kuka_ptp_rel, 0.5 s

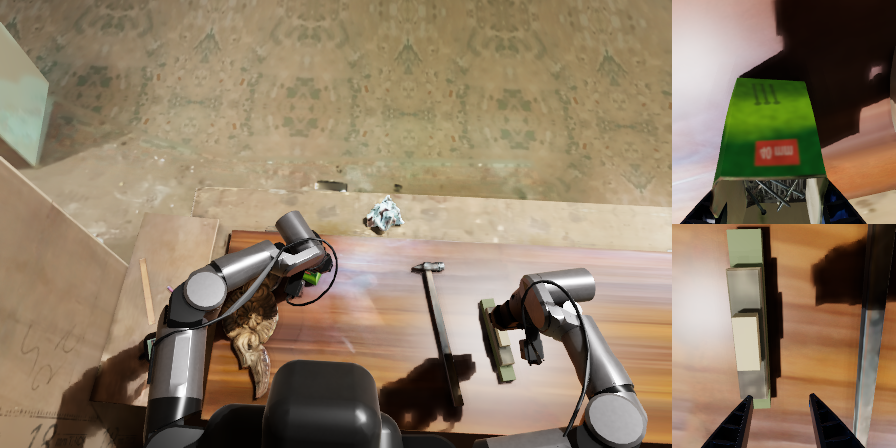R joints -80 -102 84 -94 74 -76 -89, 324 -451 199, -4 0 -100, -17 98 1, 36. L joints -91 27 -88 -59 -89 -62 56, 495 28 84, 14 -7 -99, 34 94 -2, 46. Camera 53 -37 1326, 41 1 -91, 6 -100 2

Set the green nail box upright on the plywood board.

L: PTP_REL {A1 -1.87, A2 3.01, A3 4.04, A4 -3.97, A5 -0.81, A6 -4.67, A7 -1.28}
L: GRIP(42.8)
